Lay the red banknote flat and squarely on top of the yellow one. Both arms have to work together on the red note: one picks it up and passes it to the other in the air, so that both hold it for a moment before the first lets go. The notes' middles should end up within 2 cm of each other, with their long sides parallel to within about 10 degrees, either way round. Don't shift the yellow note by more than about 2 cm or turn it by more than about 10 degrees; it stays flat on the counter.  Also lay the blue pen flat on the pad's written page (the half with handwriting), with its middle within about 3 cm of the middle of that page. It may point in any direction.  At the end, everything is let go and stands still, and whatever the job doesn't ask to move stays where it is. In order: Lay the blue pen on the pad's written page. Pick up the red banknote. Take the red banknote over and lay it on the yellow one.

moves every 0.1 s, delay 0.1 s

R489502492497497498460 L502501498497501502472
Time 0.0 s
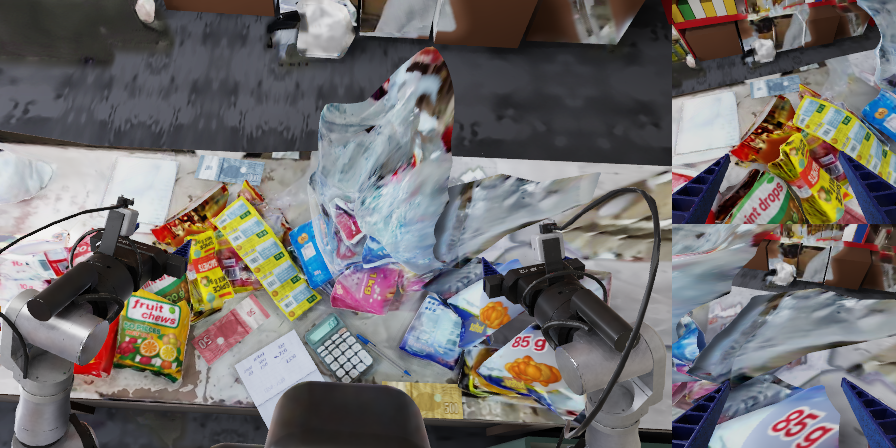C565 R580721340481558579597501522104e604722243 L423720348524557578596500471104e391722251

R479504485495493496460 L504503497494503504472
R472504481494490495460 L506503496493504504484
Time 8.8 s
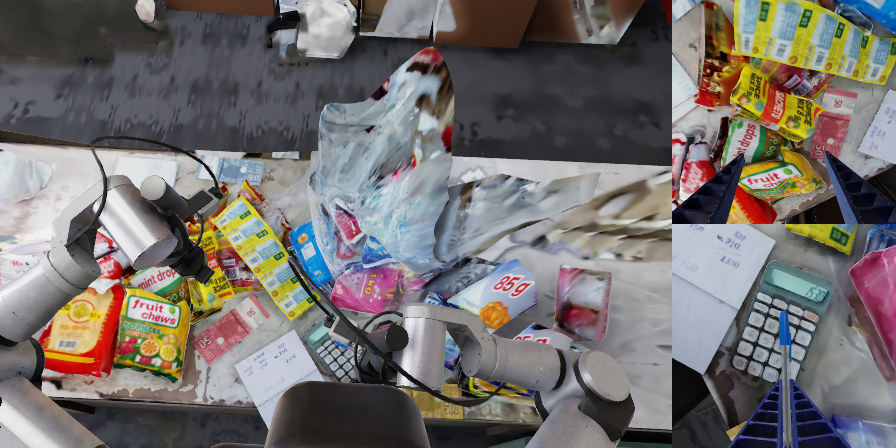C565 R513761301469594514542500591009e592706279 L435729337506598521580508440077e389672279

R464494496500487501492
R464496496501487501492e471493520
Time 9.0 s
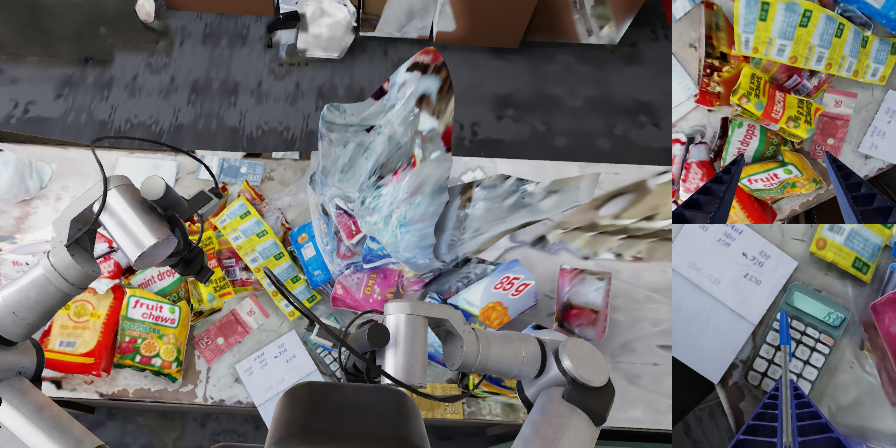C565 R506760300468594511534500594009e586706283 L435729337506598521580508440077e389672279

R465497495500488500492e471490518
R464499496500488500492
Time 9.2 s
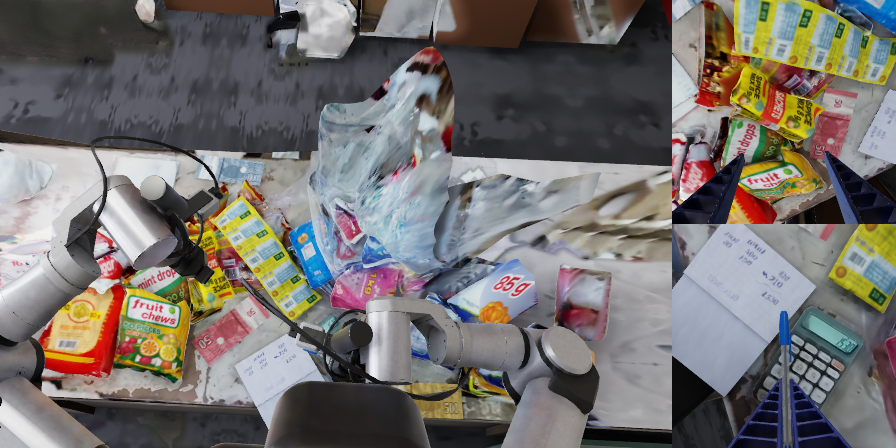C565 R499760299467594508525500597009e581705287 L435729337506598521580508440077e389672279

R463501497500487501492
R465501496500488501492
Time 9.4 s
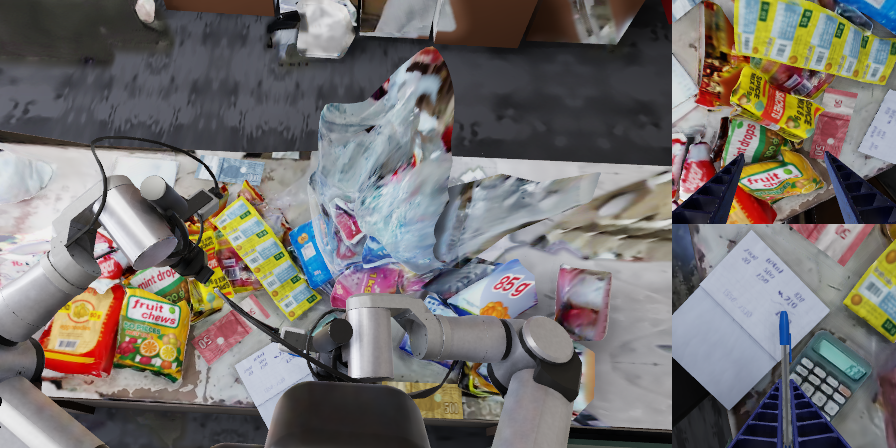C565 R492760298467594505516500599009e574704290 L435729337506598521580508440077e389672279

R465504497500488500492
R464507497500487500492
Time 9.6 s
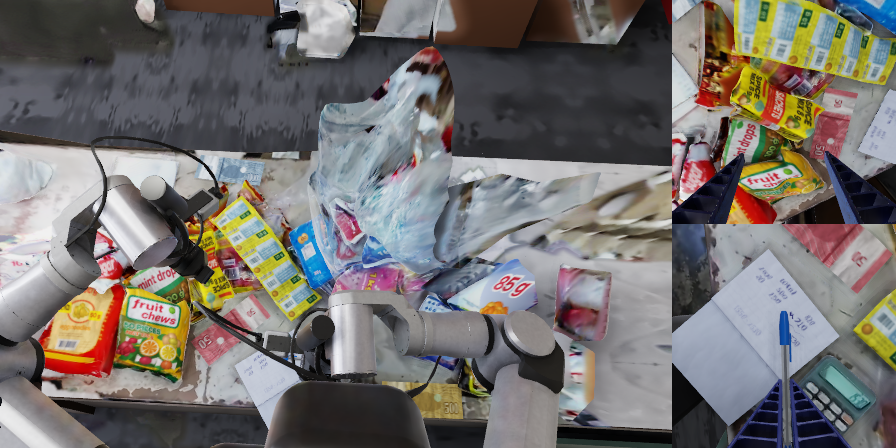C565 R485761298466594502507500600009e568704292 L435729337506598521580508440077e389672279

R467508497500489500492
R480504498500494501492
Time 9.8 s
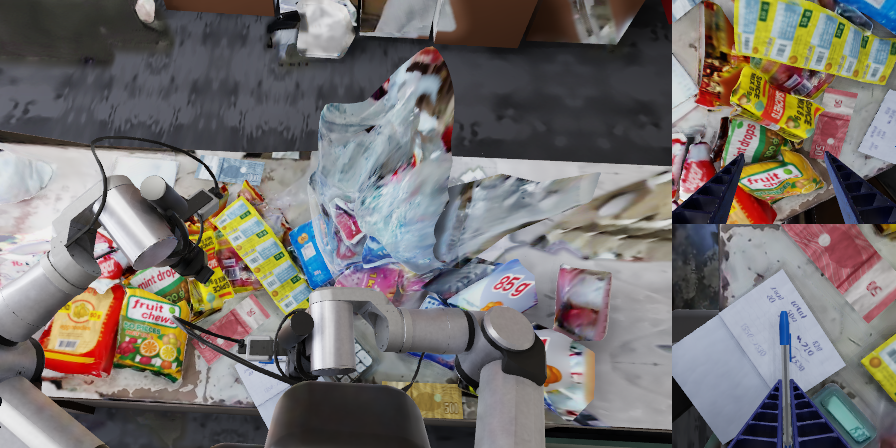C565 R478762297466594499498500600009e562705293 L435729337506598521580508440077e389672279

R488508499500496501492
R490513500500496500492
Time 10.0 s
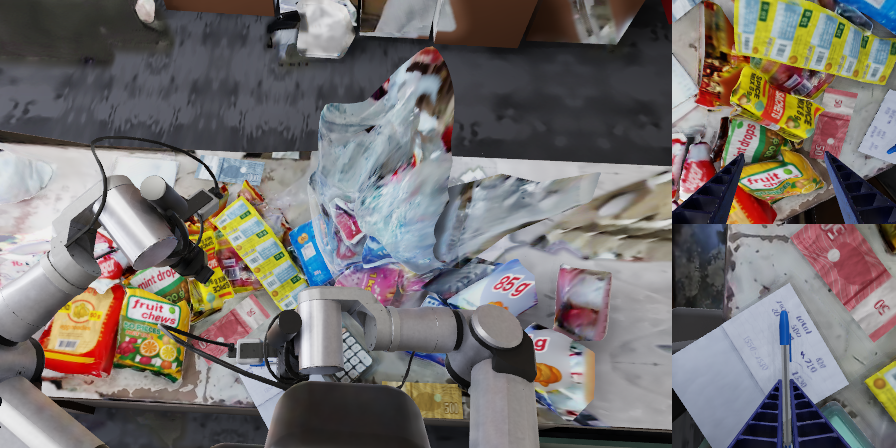C565 R475764297466594498494500600009e558705294 L435729337506598521580508440077e389672279

R490514498500497500492
R492511499500498501492
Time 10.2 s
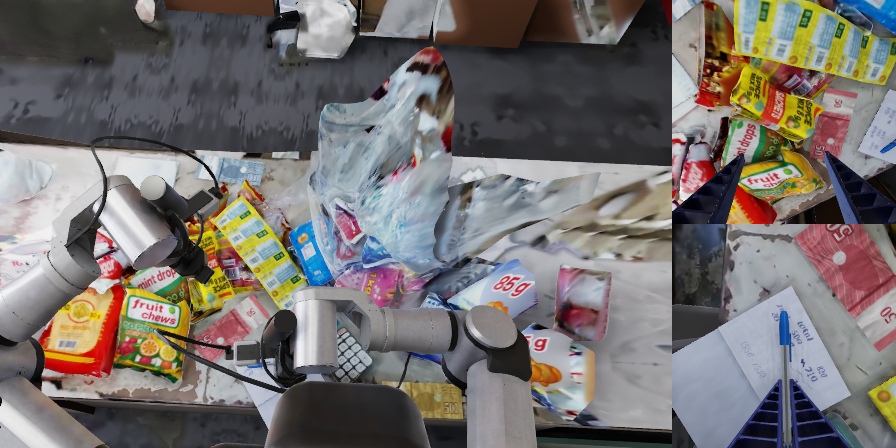C565 R473767297467594497491500600009e557706293 L435729337506598521580508440077e389672279

R493509498500498501492
R494507499
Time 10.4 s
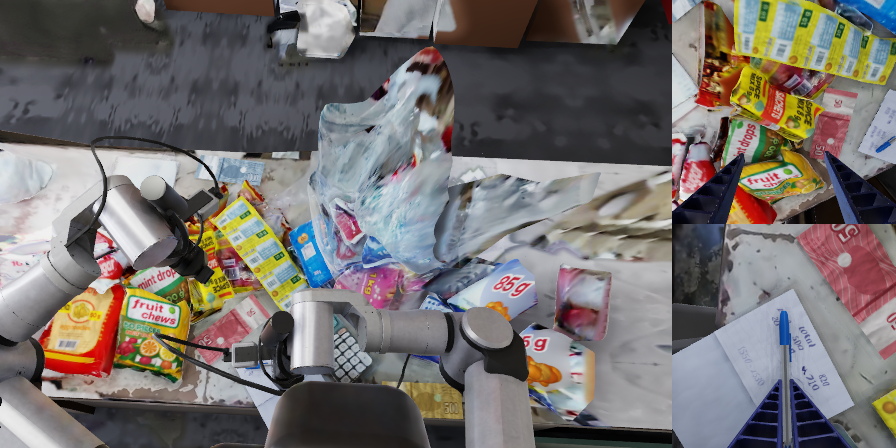C565 R472769297467594497489500599009e556707293 L435729337506598521580508440077e389672279

R494505499499498500492
R495505499
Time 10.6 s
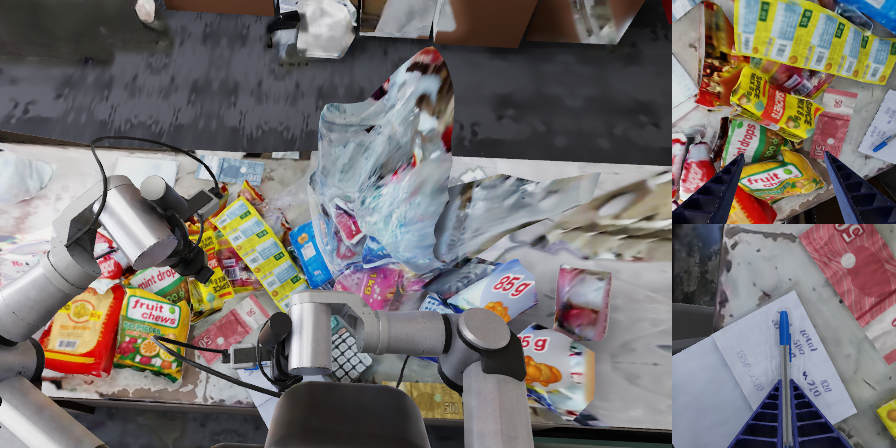C565 R471770297467594496488500599009e555707293 L435729337506598521580508440077e389672279

R495504499
R495502499501499501492
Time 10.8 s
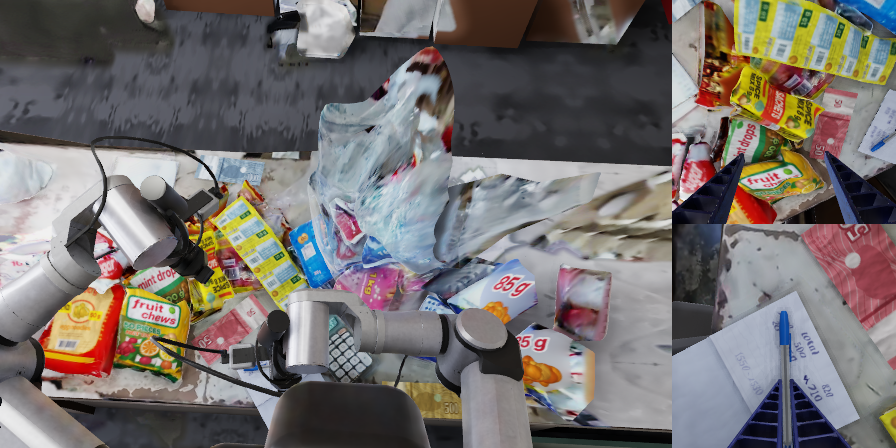C565 R471772297467594495488501599009e554708293 L435729337506598521580508440077e389672279

R496503499e500496502
R497503499e501496502
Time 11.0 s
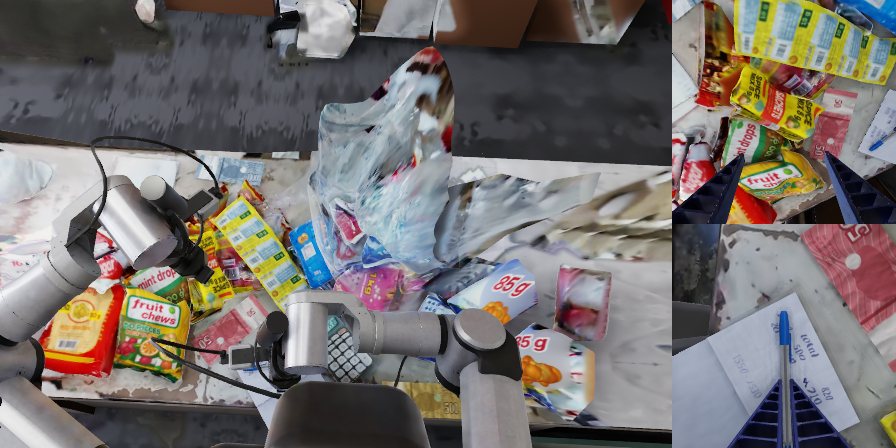C565 R470772297467594496487500599009e554708293 L435729337506598521580508440077e389672279

R499501501500500501517
R500500501500500500518
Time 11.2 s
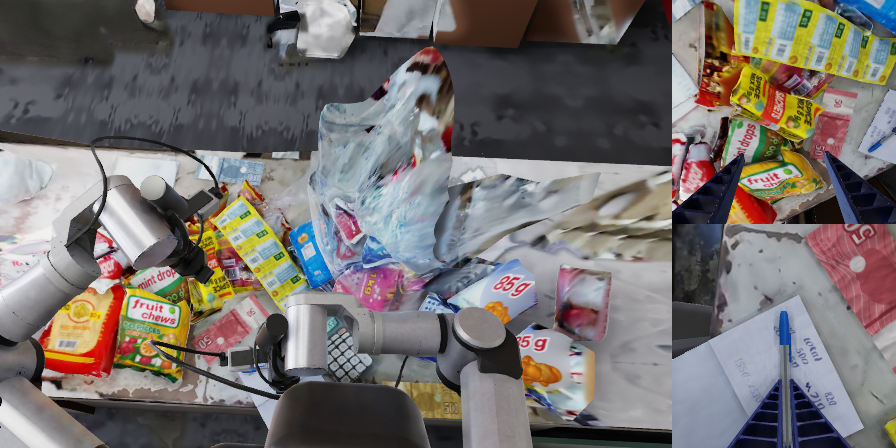C565 R470773296467594495487500599010e554707293 L435729337506598521580508440077e389672279

R499500500500500500514
hold
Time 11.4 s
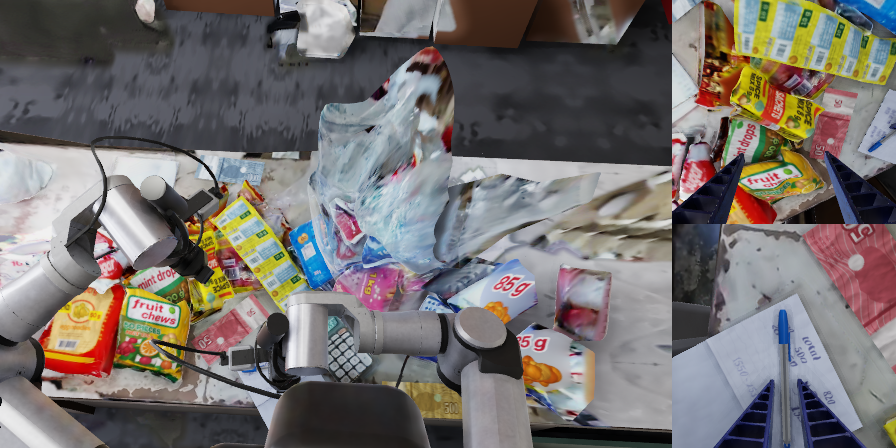C565 R470773297467594496487500599024e554707293 L435729337506598521580508440077e389672279

hold
hold
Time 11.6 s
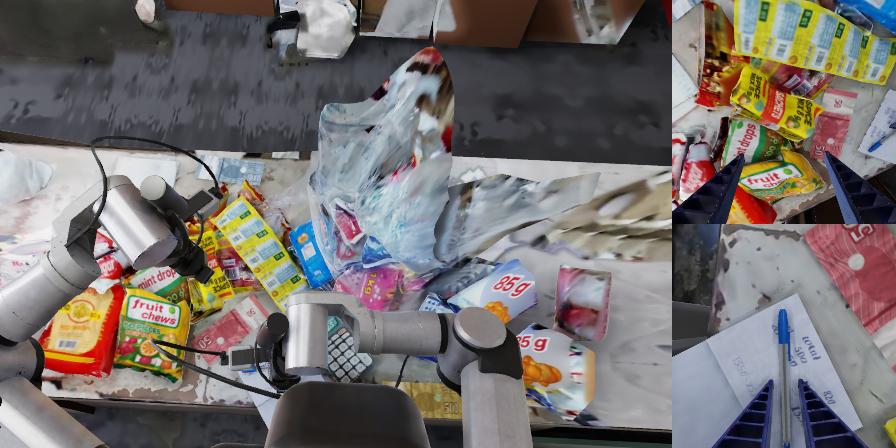C565 R470773296467594495487500599025e554707293 L435729337506598521580508440077e389672279

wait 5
R503486501 L509502493496502503500
R505473502500501501500 L519503486493504505500
R508470505501508503524 L526508483491505505500
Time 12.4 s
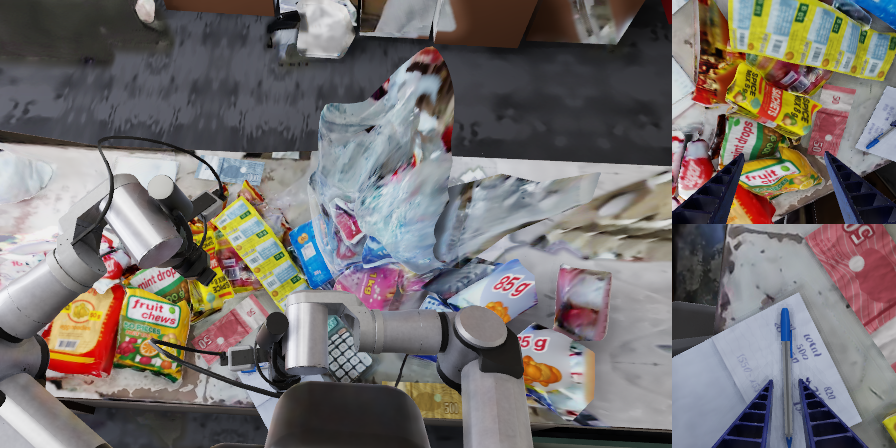C565 R471770296467594495487501599025e555706294 L437729335503598517579508439077e391673281

R512474504501513503524 L527512481490505506500e523496521
R511480502501511503514 L523512483491504505500e520492518
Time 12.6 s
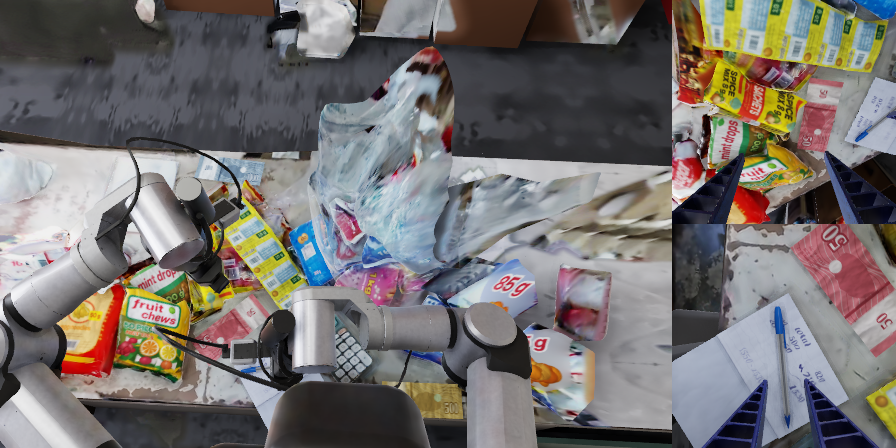C565 R472764297465594498495500600041e557704294 L442731331500599511576507436077e396673286

R513483503501511504537 L518517487492504506500
R517483504501513504536 L517524487490505507500
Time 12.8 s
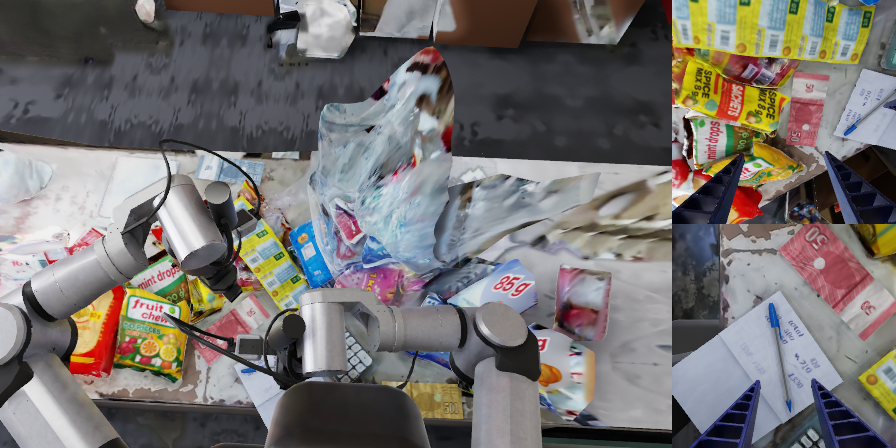C565 R475760298462593502504499600055e561703294 L446734328496600505574506433077e400673289

R516485503501512503522 L516524488491504506500
R516486503501512503505 L511525492491504505500e522501514
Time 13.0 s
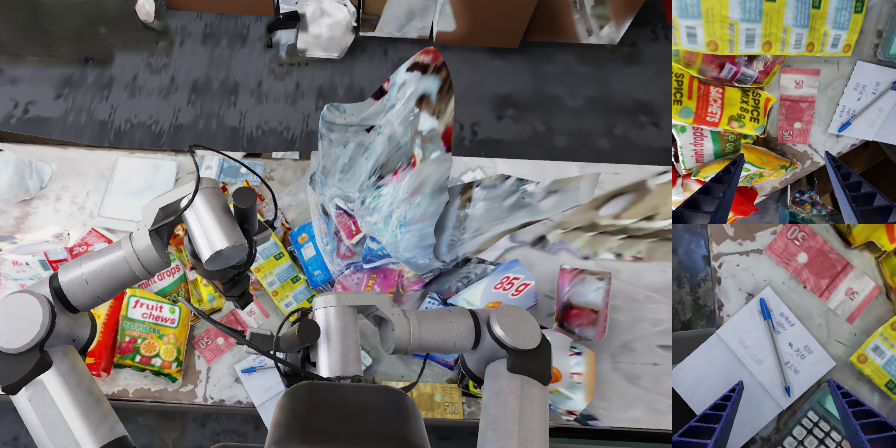C565 R478757299461592506514499599082e565703293 L450739325492600498571504430077e405674293

R520487504501513503500 L509531493490504506500e524501514
R519488504501511503500 L506528494492503506500
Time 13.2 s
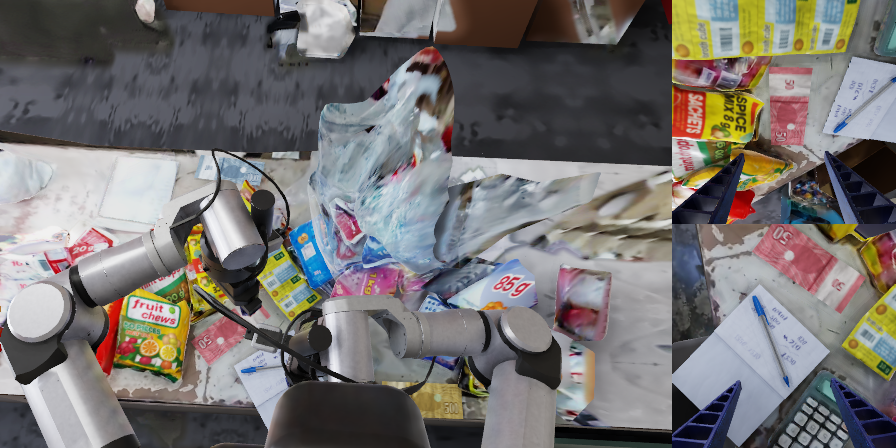C565 R482754299460591511523499597084e569702293 L452745323488599492569502428077e410675296

R519490504501511503500 L505529495494503504500
R521492505501513503500 L503532498496502503500
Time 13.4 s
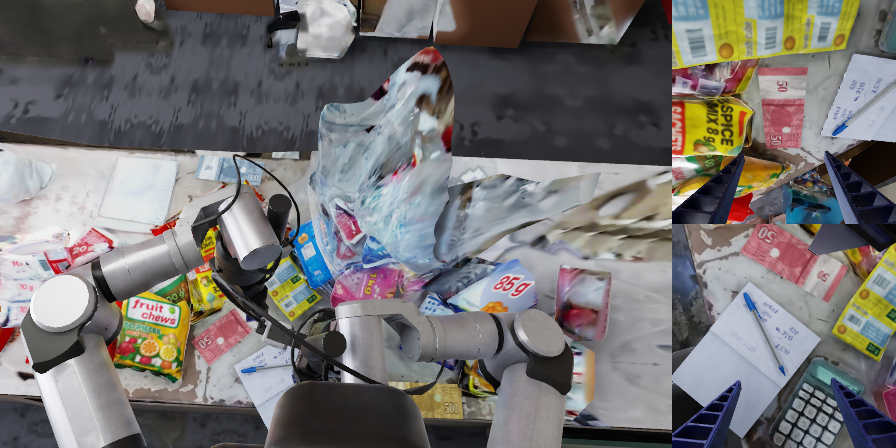C565 R485752300459590515531499595084e573702292 L454750322484598487567501426077e414677298

R520493504501512503500 L502533497496501503500e514507506
R512496502501506502500 L501519498497501502500e509497504
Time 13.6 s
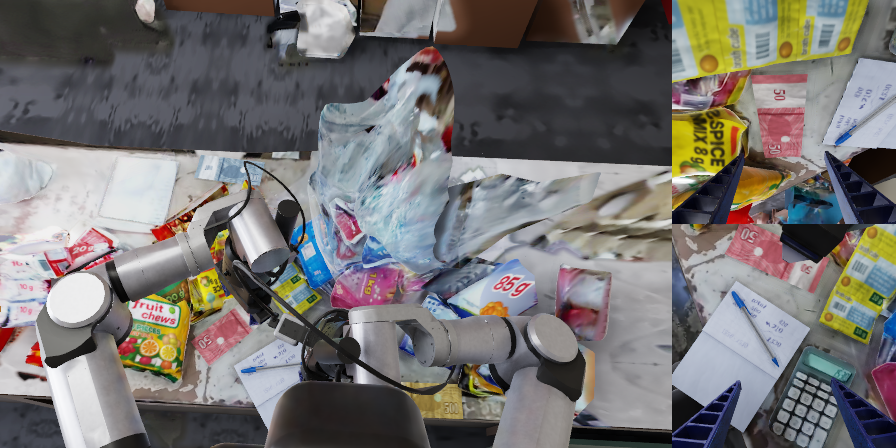C565 R490751301458589519540499592084e577702290 L454757321482597484566501425077e417680299

R510498502501505501500 L499514500
R511498502500506501500 L500516501
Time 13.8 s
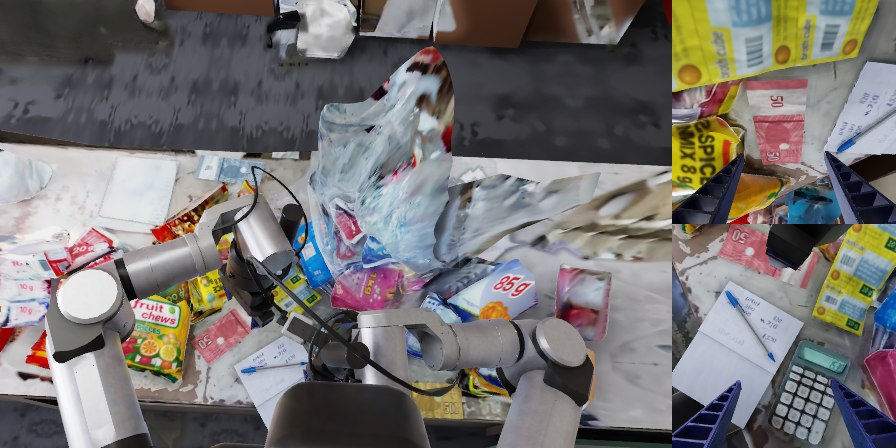C565 R492750301458588521544499590084e580702289 L454760321480597483566500425077e419680300

R511498502500506502500e513495496 L499517500
R509499502500505502500e512494497 L498514500
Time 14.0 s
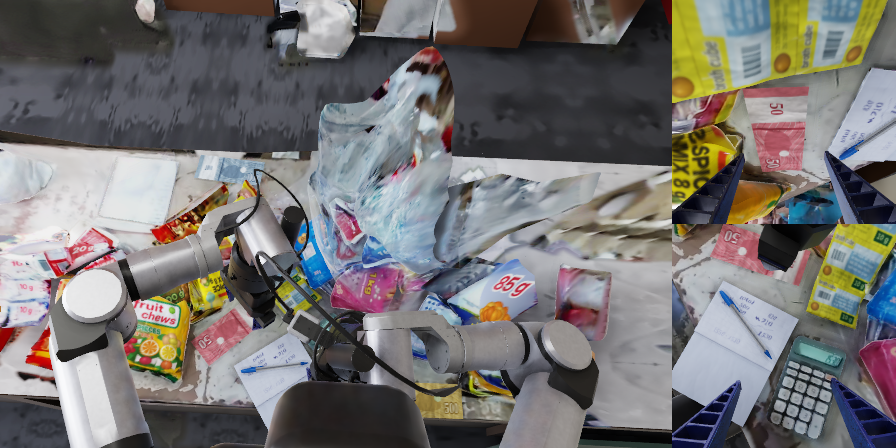C565 R494749302458588523548500588084e582702288 L455763321480597483566500425077e419681300

R508499501501503501500 L498512500e502498501
R506499501501503500500 L498510500e502496501
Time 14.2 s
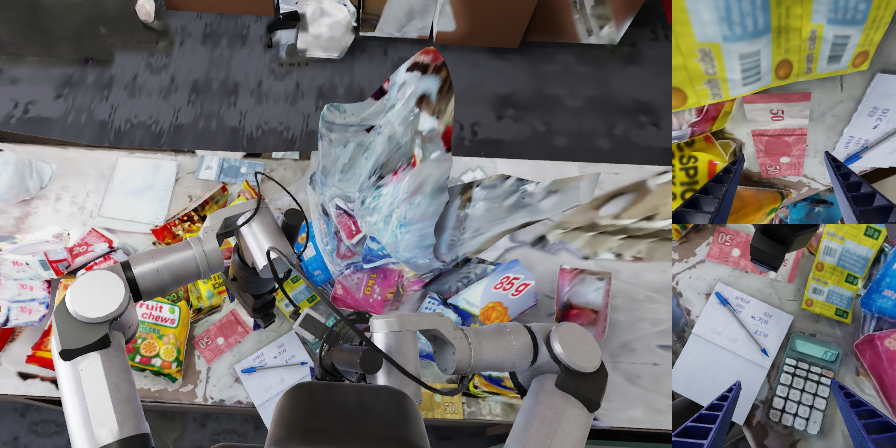C565 R495749302458587525551500586084e584701287 L455766321481597483566500425076e420681300

R505499501 L498507501
R504499501500502500500 L499506500
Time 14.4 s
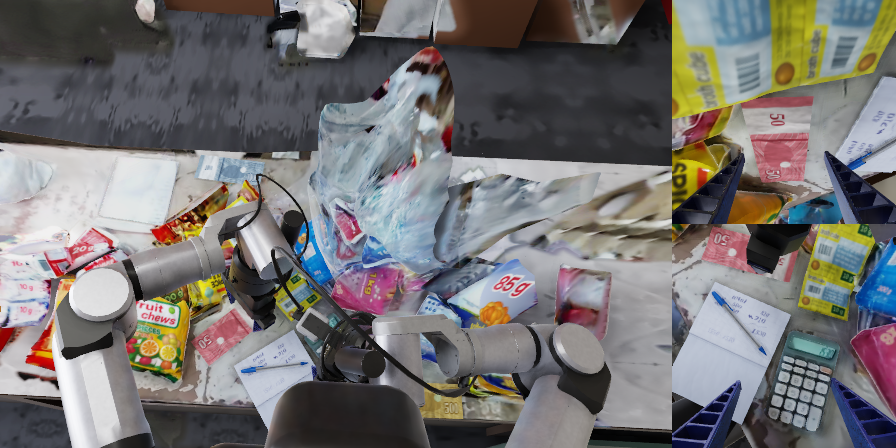C565 R496749302458587526553500585084e585701287 L454768321480597483566500425076e420681300

R504499501500502501500 L499506500
R505500500500502501500 L498507500
